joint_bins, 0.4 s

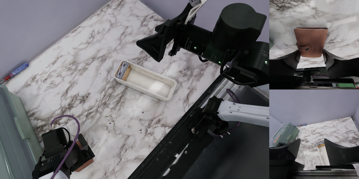R joints 14 52 66 -21 5 20, 310 -232 370, 98 16 -14, 10 -94 -33, 88. L joints -23 98 59 -42 -1 -11, 265 195 23, 14 -3 -99, -20 -98 0, 75. Camera 149 3 752, 21 -22 -95, -72 -69 0

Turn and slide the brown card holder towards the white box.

128 128 128 128 128 128 255 127 125 135 119 128 126 198
